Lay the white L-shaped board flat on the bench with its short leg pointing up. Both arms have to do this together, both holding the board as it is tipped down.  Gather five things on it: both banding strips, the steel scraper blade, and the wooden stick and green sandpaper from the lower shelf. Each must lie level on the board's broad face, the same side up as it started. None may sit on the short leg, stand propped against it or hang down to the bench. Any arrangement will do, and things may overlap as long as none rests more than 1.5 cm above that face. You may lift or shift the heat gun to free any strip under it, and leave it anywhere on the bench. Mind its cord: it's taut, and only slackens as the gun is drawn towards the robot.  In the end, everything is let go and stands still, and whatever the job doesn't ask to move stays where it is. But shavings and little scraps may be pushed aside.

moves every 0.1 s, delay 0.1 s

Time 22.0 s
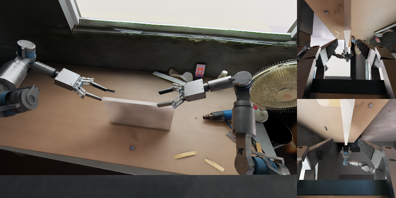C550 R514633362413547513486501401074e583622281 L442635372587547487515500599058e385580312 E500550

R535502495500500506508
R519504497
R507502498 Le494500500
Le494500500
hold
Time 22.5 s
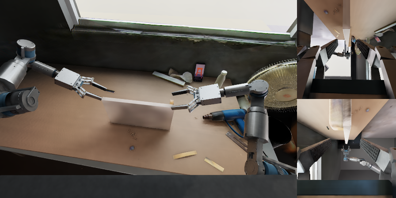C550 R527634360410541513486501401082e591625279 L442635372587547487515499599058e384580311 E500550

hold
hold
Le498491502
R496503504 L503503499e500498500
R493506508 L506505499
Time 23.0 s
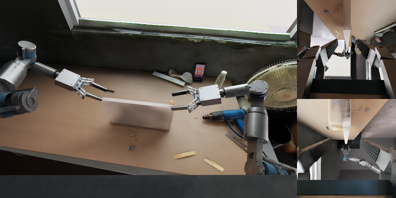C549 R526637362409541513486501401082e591627280 L442637374588547487515500599058e384582312 E500550

R492513510 L509514497
R491519511 L512520496e507524494
R494523506 L509522497e504515497
R498527502 L505524498
R500520501 L501517500
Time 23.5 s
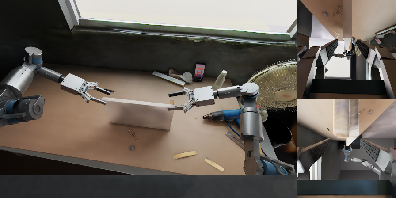C550 R523643364409540513486501401082e590624279 L447644371587547487515500599058e386585310 E500550

R500515500 L500510501
R500509500500501501460 L499505501500499500460
R500504500500501501460 L499503500500500500460
R500502499500500500460 L500502500500500500460
R500501500500500500460 L500502500500500500475
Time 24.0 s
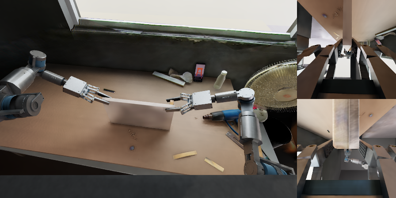C550 R523649364409540514485500401058e590625278 L447647371587547487514500599023e385581311 E500550

R500501500500500500460 L500501500500500500480
R500501500500500500460 L500501500500500500480
L500502500500500500480
hold
hold
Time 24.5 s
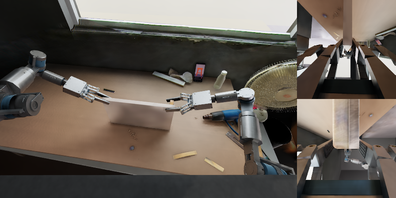C550 R523649364409540514485500401058e590625278 L447647371587547487515500599021e385581311 E500550

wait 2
R500497500 L500496500
R500493500 L500492500
R498488492 L499489492
R497485484 L498486485e506559473
R495492467 L495494465e507563464
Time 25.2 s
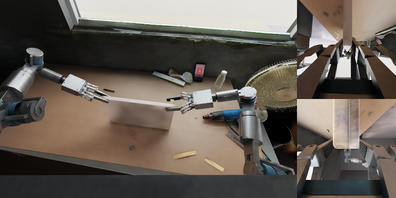C550 R523645362410540514485501401058e589627275 L447643369587547487515500599021e387590307 E500550

R493497454 L493500452
R492501448 L492503447
R492501448 L492504446
R492501447 L493503446
R492501446 L493502446
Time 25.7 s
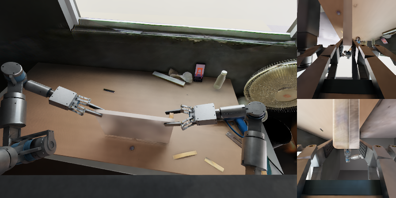C550 R519644338410540514485501401058e585634256 L443642345587547487515500599021e391616288 E500550

R493501449 L493502449
R493501452 L493503452
R495507468 L496509468
R498512483 L498513484
R501511502 L500512502
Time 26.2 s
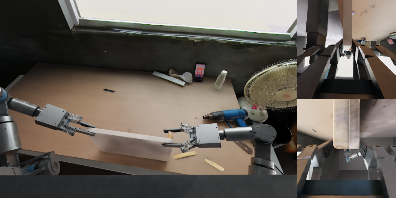C550 R516646316409540513485500401058e581636236 L440644323588547487515501599021e395627273 E500550

R502509515 L502509515e492497504
R504504529 L504504530e490490516
R505501539 L505502538
R506499542 L506500542
R506499542 L506499543
